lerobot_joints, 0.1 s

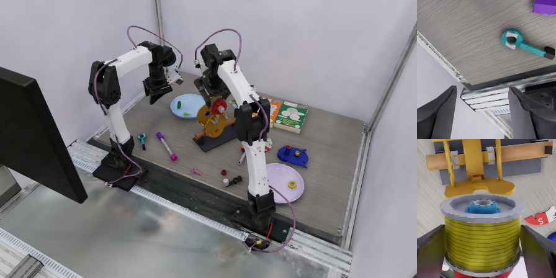R joints 50 115 130 -77 5 -7, 292 22 259, 37 31 -87, 81 -57 14, 66. L joints -7 87 84 -79 -10 27, 258 318 198, 16 15 -97, -55 -81 -22, 45. Camera -623 -412 1006, 65 33 -69, 45 -89 0
{"right_j1.pos": 50.4, "right_j2.pos": 114.8, "right_j3.pos": 130.0, "right_j4.pos": -76.8, "right_j5.pos": 5.2, "right_j6.pos": -7.4, "right_grip.pos": 77, "left_j1.pos": -7.5, "left_j2.pos": 86.5, "left_j3.pos": 83.6, "left_j4.pos": -78.8, "left_j5.pos": -10.4, "left_j6.pos": 27.4, "left_grip.pos": 52}

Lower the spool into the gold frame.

{"right_j1.pos": 53.0, "right_j2.pos": 120.3, "right_j3.pos": 133.7, "right_j4.pos": -71.3, "right_j5.pos": 11.8, "right_j6.pos": -14.0, "right_grip.pos": 29, "left_j1.pos": -3.1, "left_j2.pos": 89.4, "left_j3.pos": 81.3, "left_j4.pos": -78.9, "left_j5.pos": -6.7, "left_j6.pos": 20.9, "left_grip.pos": 50}
